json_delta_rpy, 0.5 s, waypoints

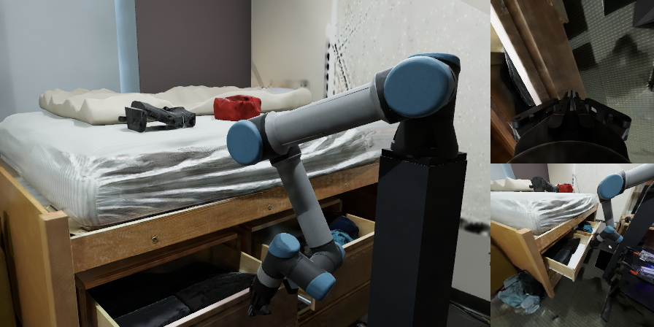R 315 295 -506, 43 10 -90, -90 15 -41, 2. Camera -623 848 203, 85 -48 -22, -49 -87 0

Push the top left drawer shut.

{"arm": {"position": {"x": 2.6, "y": 1.6, "z": 2.1}, "rotation": {"roll": 0.2, "pitch": -0.3, "yaw": 0.0}, "grip": 0.01}}
